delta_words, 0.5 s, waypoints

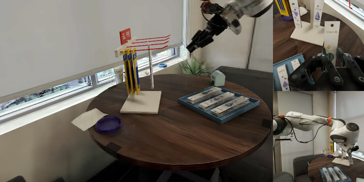R 230 170 829, -77 64 3, -4 -10 99, 32. Camera 386, -4 39 92, 100 9 0

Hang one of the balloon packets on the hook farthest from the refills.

R left 30 up 7 away 23 tipnear 3 cw 9 tipleft 13 close 32
